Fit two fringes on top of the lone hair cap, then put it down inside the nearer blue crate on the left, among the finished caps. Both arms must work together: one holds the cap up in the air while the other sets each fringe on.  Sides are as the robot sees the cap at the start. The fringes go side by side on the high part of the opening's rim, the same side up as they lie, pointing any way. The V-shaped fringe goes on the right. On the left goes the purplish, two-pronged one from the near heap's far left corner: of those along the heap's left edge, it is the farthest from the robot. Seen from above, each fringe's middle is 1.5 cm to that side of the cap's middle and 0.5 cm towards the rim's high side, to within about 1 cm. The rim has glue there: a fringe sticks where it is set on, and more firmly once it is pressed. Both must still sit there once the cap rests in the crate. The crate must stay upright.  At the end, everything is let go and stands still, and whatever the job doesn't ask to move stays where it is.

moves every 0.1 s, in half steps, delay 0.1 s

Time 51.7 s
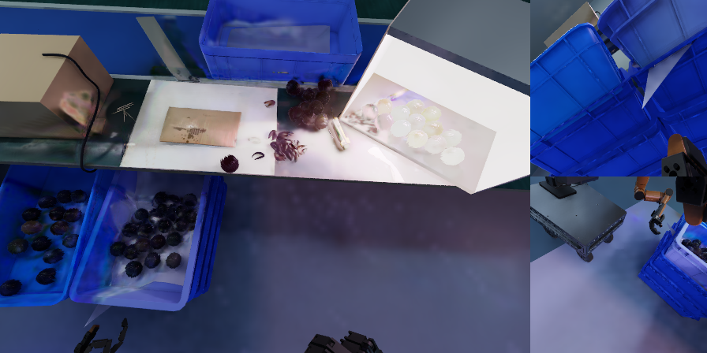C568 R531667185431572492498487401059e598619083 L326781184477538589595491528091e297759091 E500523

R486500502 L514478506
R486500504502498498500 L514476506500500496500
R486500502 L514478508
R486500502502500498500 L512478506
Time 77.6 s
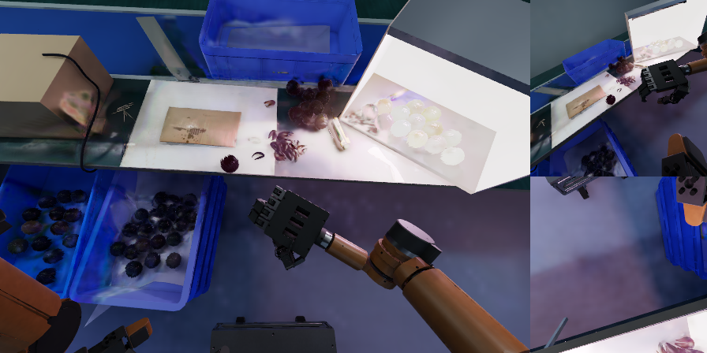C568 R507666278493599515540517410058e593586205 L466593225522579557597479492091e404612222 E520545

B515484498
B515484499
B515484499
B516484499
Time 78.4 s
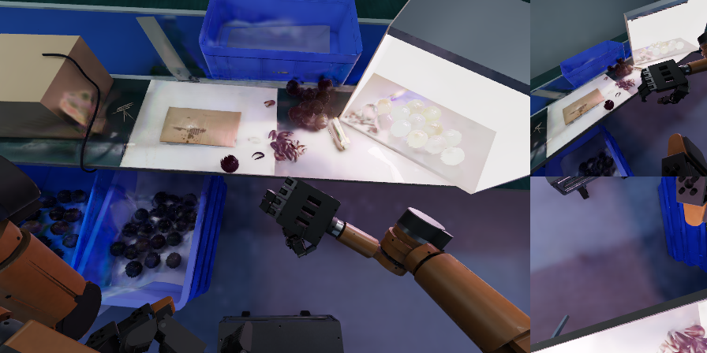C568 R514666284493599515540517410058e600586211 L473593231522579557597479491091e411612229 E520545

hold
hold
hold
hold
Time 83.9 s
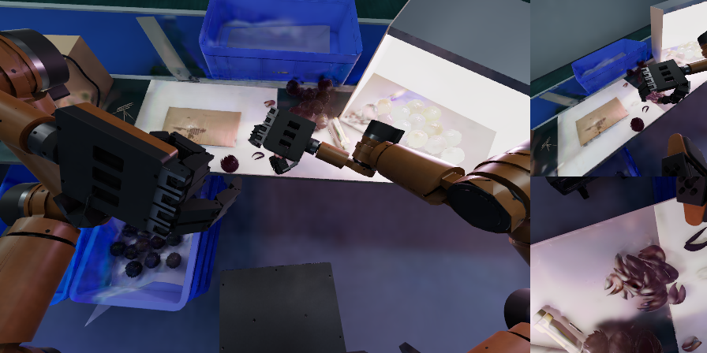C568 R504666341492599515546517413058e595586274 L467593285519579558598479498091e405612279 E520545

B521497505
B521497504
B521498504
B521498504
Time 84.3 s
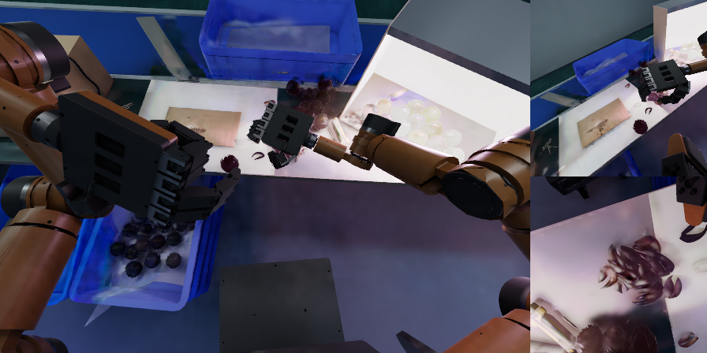C568 R503666346492599515547517413058e594586279 L466593290518579559598479499091e405612283 E520545

B521498504
B521498504
B521498505
B521498505
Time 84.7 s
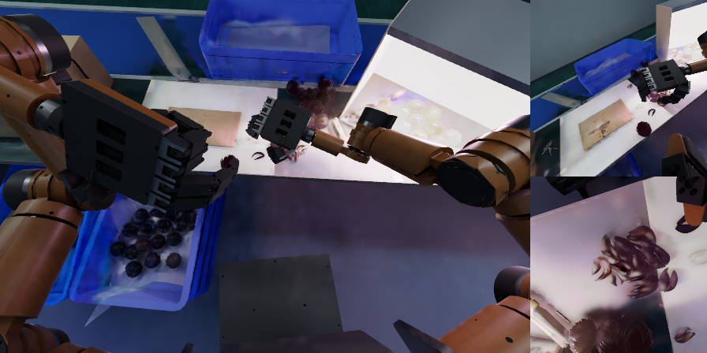C568 R502666350492599515547517413058e593586285 L465593294518579559598479499091e404612287 E520545

B521498504
B521498504
B521498504
B521498504
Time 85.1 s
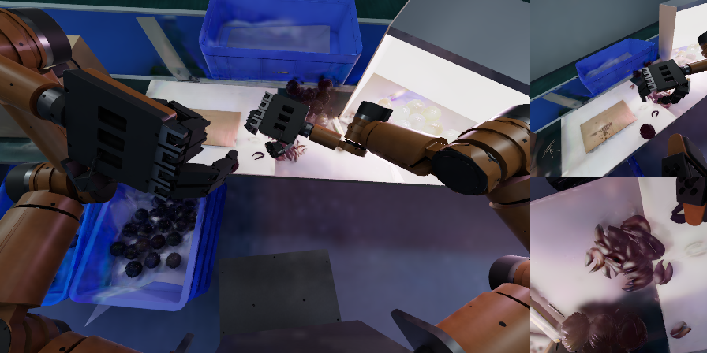C568 R500666356492599515548517414058e592586291 L464593299517579559598479500091e403612292 E520545

B521498504
B521498504
B521498504
B521498504
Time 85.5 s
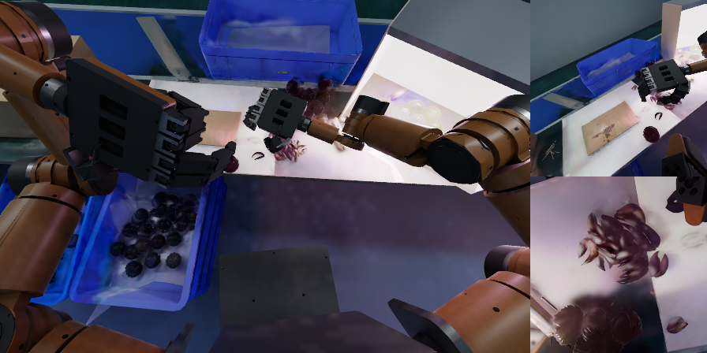C568 R499666361492599515548517414058e592586296 L463593304517579559598479500091e402612296 E520545

B521498504
B521498504
B517498503
B512499503
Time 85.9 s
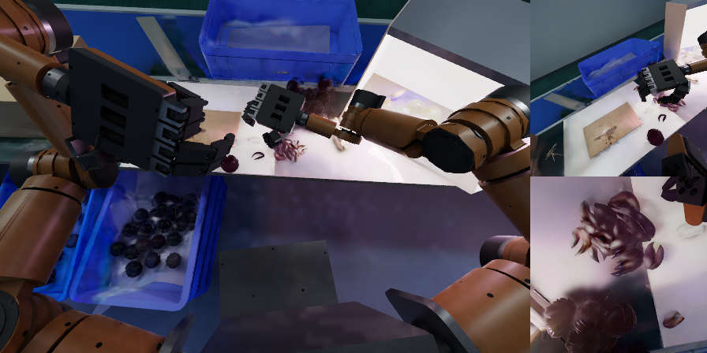C568 R498666365492599515549517414058e591586300 L463593308517579559598479501091e401612299 E520545

B507499502
hold
hold
hold
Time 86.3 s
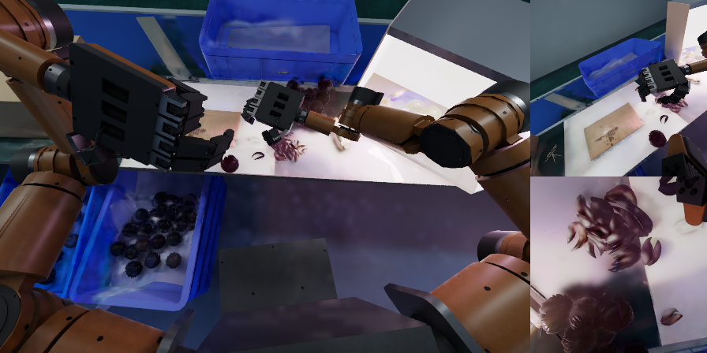C568 R498666366492599515549517414058e591586302 L462593309517579559598479501091e401614300 E520545

L500512500
L500524500
L500526500
L500526500
L500528500e480526499
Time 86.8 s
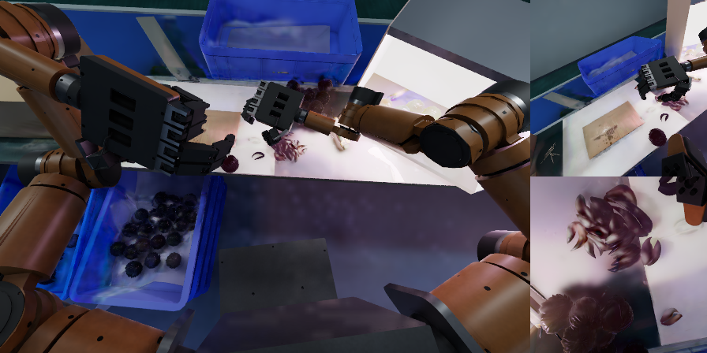C568 R498666366492599515549517414058e591586302 L462598309516579559598479501091e400618300 E520545

L498528499e476526499
L497524501
L500522500
L500526500
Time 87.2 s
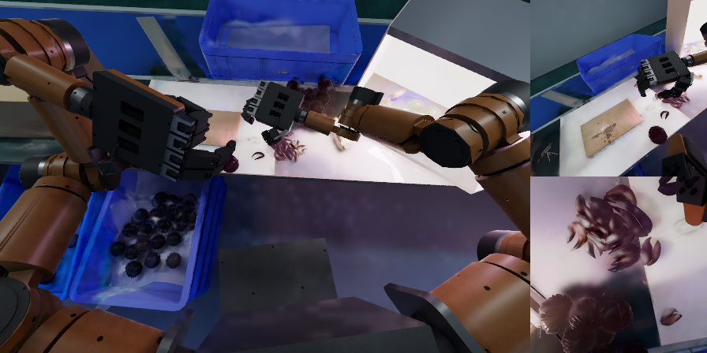C568 R498666366492599515549517414058e590586302 L462604309516579559598479501091e397623300 E520545

L500528500
L500526500
L500526500
L498526499
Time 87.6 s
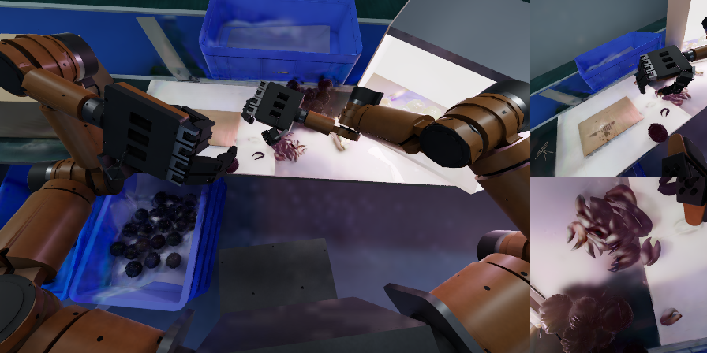C568 R498666366492599515549517414058e590586302 L462610309516579559598479501091e396629299 E520545

L498522499
L500524500
L500526500
L500526500e486522493
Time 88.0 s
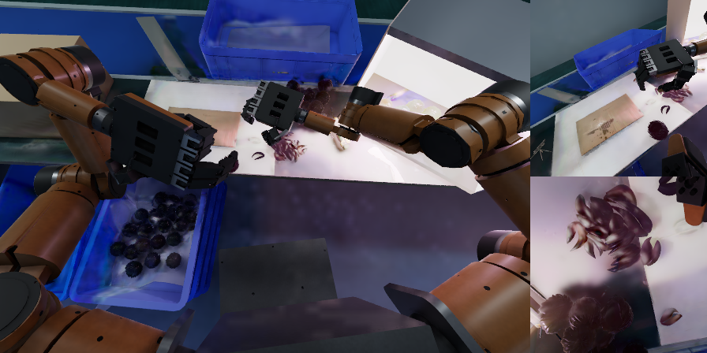C568 R498666366492599515549517414058e590586302 L462616308517579559598479501091e395635298 E520545

L500526500e486522493
L497528501
L500528500
L500524500
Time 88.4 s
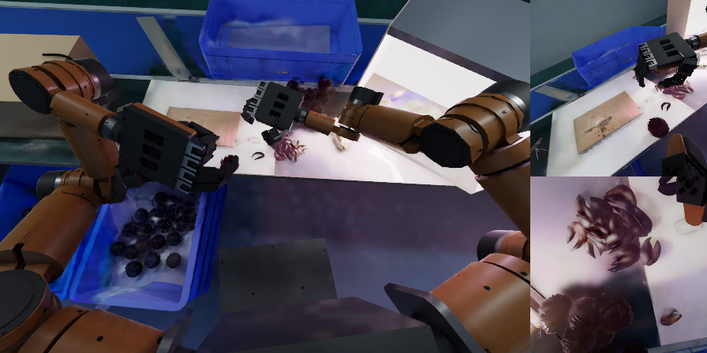C568 R498666366492599515549517414058e590586302 L462622309517579559598479501091e393639296 E520545

L498522499
L498524499
L500526500
L500528500
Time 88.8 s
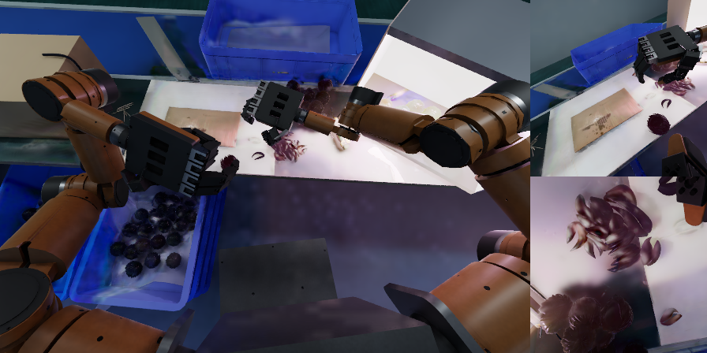C568 R498666366492599515549517414058e590586302 L462627308517579559598479501091e392644294 E520545

L500526500
L500524500
L500522500
L500514500
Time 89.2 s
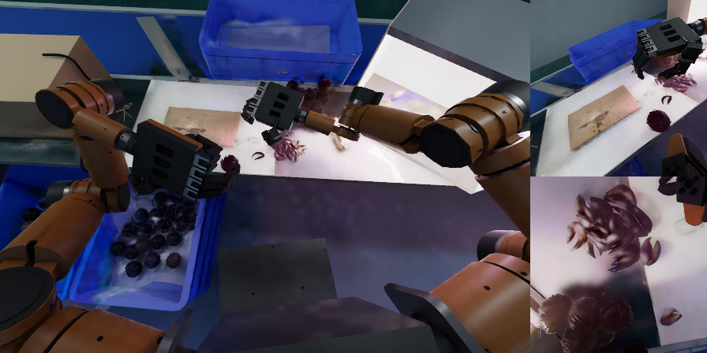C568 R498666366492599515549517414058e590586302 L462632309517579559598479501091e392648292 E520545

L498512499
L500514500
L500514500
L500514500502500501500
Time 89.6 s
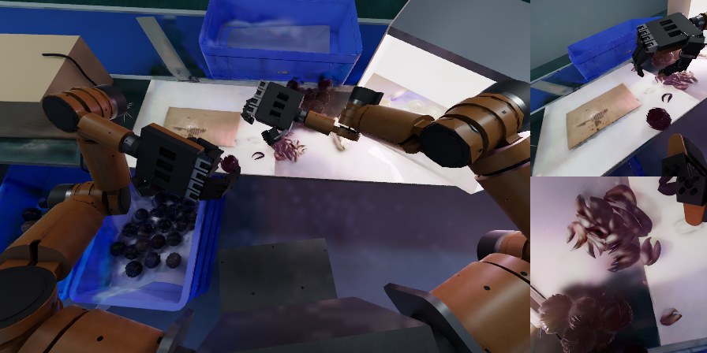C568 R498666366492599515549517414058e590586302 L462636308516579559598479501091e391651291 E520545

L500512500
L498510499
L500510500
L500510500
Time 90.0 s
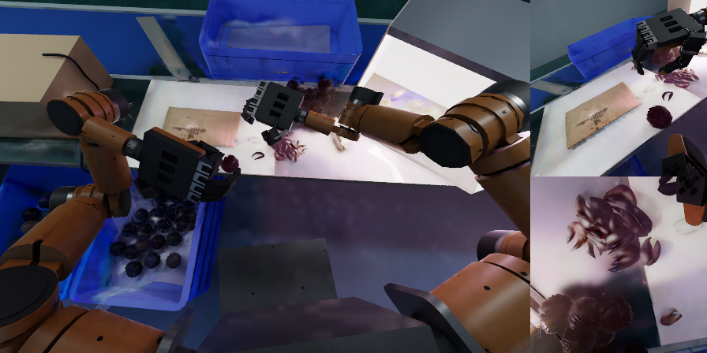C568 R498666366492599515549517414058e590586302 L462638308516579560598479501091e390653290 E520545

L500508500
L500506500
L500506500
L500506500
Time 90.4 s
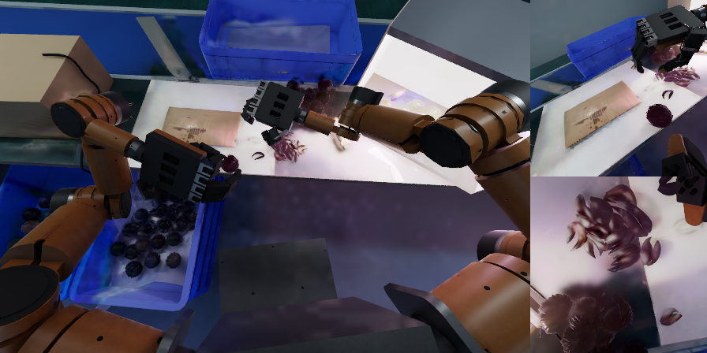C568 R498666366492599515549517414058e590586302 L462640308516579560598479501091e390654289 E520545

L500504500
L500504500
L500504500
L500504500
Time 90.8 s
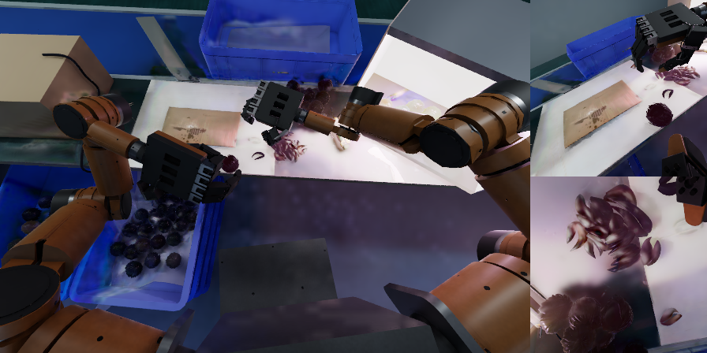C568 R498666366492599515549517414058e590586302 L462641308516579560598479501091e390655289 E520545

L500504500
L500504500
L500504500
L500504500
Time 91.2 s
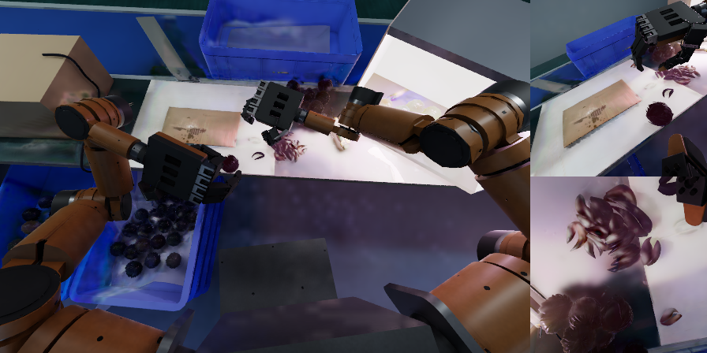C568 R498666366492599515549517414058e590586302 L462642308516579560598479501091e390656288 E520545

L500504500
L500504500
L500504500
hold
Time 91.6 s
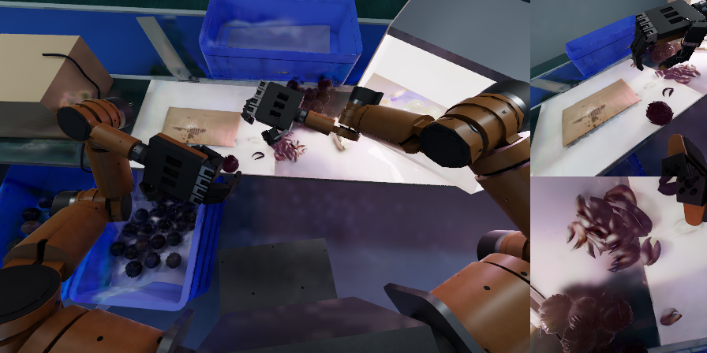C568 R498666366492599515549517414058e590586302 L461643308516579560598479501091e390656288 E520545

hold
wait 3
L502510505504498500500
L503522508510494498500
L504526506510494498500
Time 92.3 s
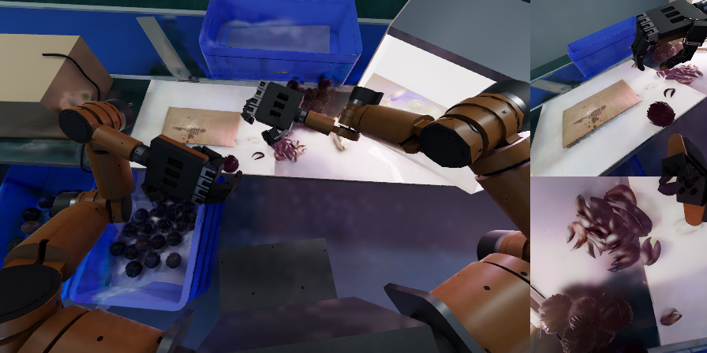C568 R498666366492599515549517414058e590586302 L462645309516576563598478502091e389659286 E520545

L503526508510496498500
L503526508510496498500
L502526505509494500500
L501524507510494498500
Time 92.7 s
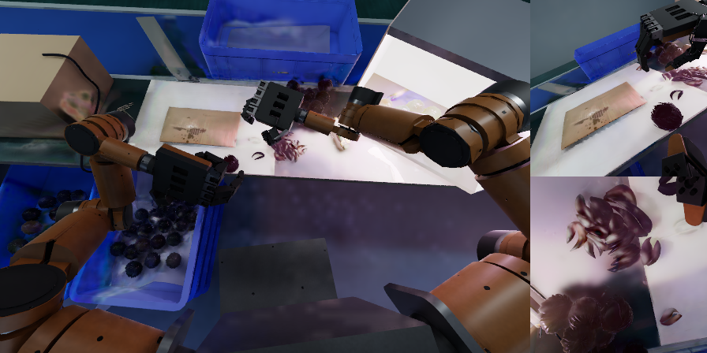C568 R498666366492599515549517414058e590586302 L463651311514570570597477504091e387665281 E520545

L503524508510496498500
L504526506510496498500
L504524506510496498500
L502524505507496499500
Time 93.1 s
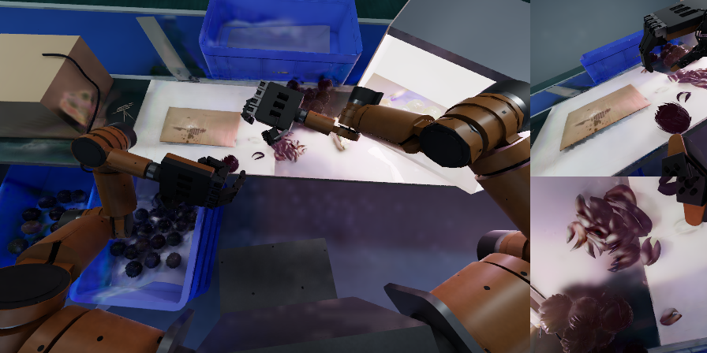C568 R498666366492599515549517414058e590586302 L463656313513564576597475505091e386670276 E520545

L502520505507496499500
L502518505505496498500
L500516504505496498500
L501514503504498500500
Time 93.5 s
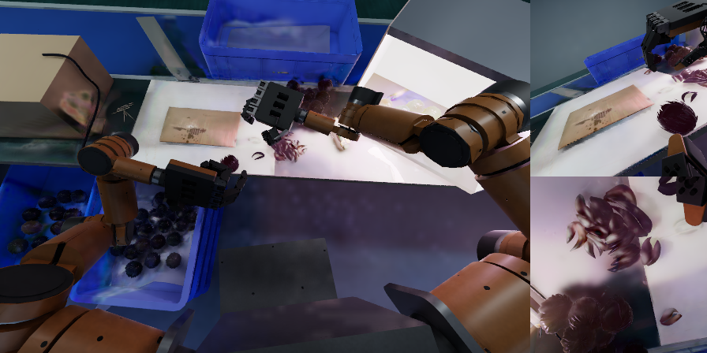C568 R498666366492599515549517414058e590586302 L464660314511559580596473507091e385674272 E520545

L503514504504498500500
L503512504505498498500
L501510503503498499500
L499510502503498499500
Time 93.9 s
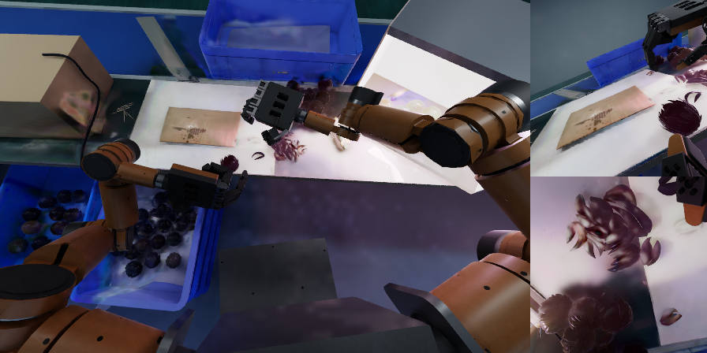C568 R498666366492599515549517414058e590586302 L464663315510557582596472507091e385676268 E520545

L501508503504498500500
L501508503e511506490
L502506501503498499500e508498475
L502506501
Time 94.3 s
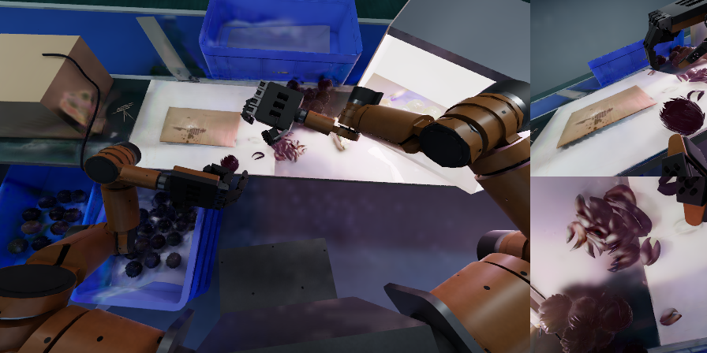C568 R498666366492599515549517414058e590585302 L465665316510554584595471508091e386677265 E520545

L498504499502498501500
L500504500
R501504498 L501502498e501496489
R500508500 L502504501503498499500
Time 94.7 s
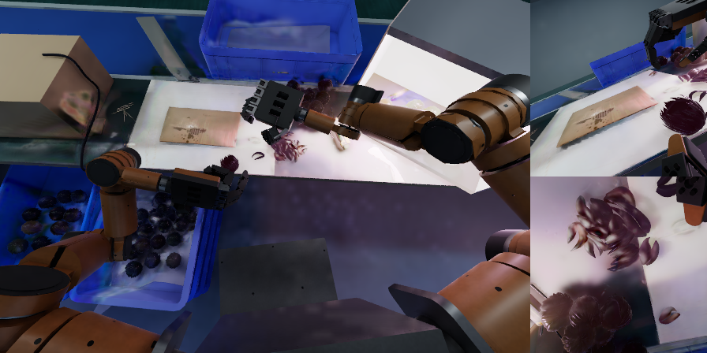C568 R497665366492599515549517415058e590584303 L464666316509553584596472508091e385676260 E520545

R500508500 L502504501
R501506498 L498502499e495506506
R500508500 L499504502e492512512
R500510500 L502508501503500499500e493512505
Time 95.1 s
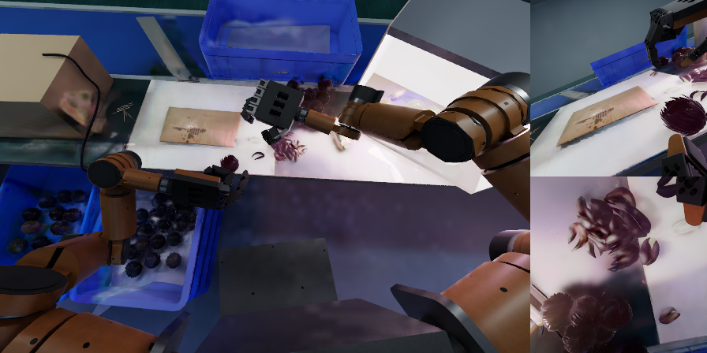C568 R498666366492599515549517415058e590584303 L465667317509552585595471508091e384676258 E520545

R500506500 L502506501
L500506500502498501500e497498488
L499506502
L500502500
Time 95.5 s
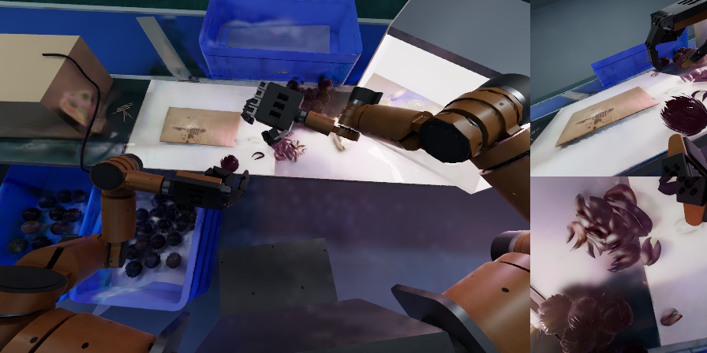C568 R498666366492599515549517414058e590584304 L465668317508551586595471509091e383676256 E520545

hold
R500506500
R500504500
hold
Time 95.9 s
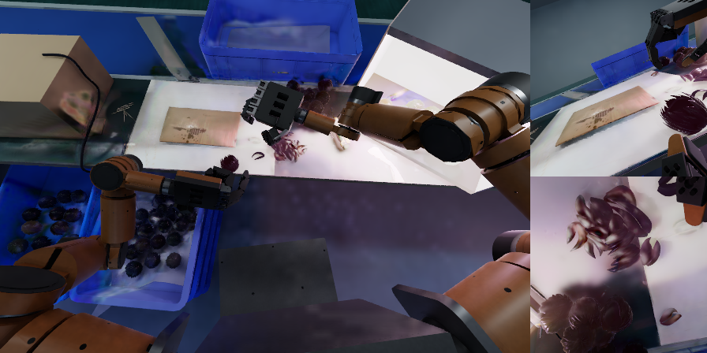C568 R498666366492599515549517415058e590584304 L465668317508551586595471509091e384675255 E520545

hold
R506508505 L503506508503496499500
R513514511500498500500 L505514518503492499500
R516516512 L507516519500492500500
R516514512502498501500 L508514520500492500500
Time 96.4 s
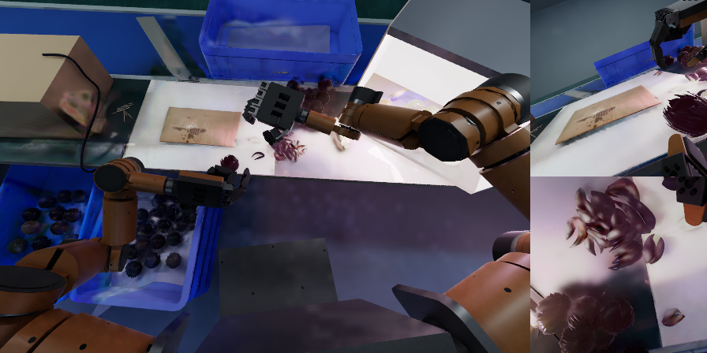C568 R500668367491599515550517415058e591586306 L466671320504549587595470513091e385676254 E520545

R512512508 L506512516498492499500
R514514509500496500500 L504510515498494499500
R513514511 L504510515500494500500
R513512511 L503510512
